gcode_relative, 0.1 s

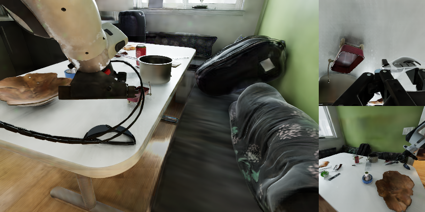R 544 -70 81, 44 45 -77, -71 70 0, 32. Camera 280 -503 309, 67 55 -50, 65 -76 4

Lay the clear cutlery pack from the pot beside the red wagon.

G91 G1 X-0.2 Y0.4 Z-7.0 A0.0 B0.0 C0.0 S0.4
